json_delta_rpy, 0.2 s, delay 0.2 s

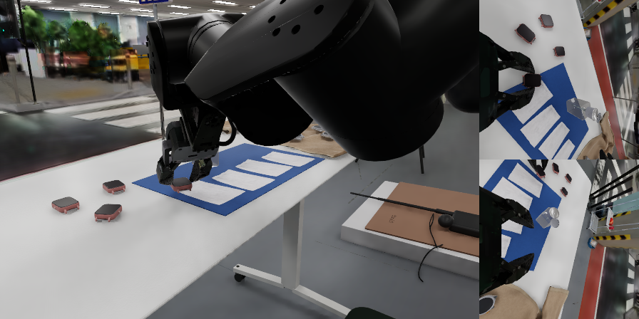R 517 -125 137, 59 25 -77, 37 -93 -1, 69. L 442 196 43, 56 -31 -76, -47 -88 1, 39. Camera -59 667 306, 57 -76 -30, -80 -60 0

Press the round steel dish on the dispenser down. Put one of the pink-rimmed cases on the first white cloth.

{"right": {"position": {"x": -9.8, "y": -54.7, "z": -14.0}, "rotation": {"roll": -0.2, "pitch": 0.1, "yaw": 3.1}, "grip": 0.76}, "left": {"position": {"x": 4.2, "y": -18.6, "z": 0.5}, "rotation": {"roll": -0.2, "pitch": -0.4, "yaw": -12.9}, "grip": 0.30}}
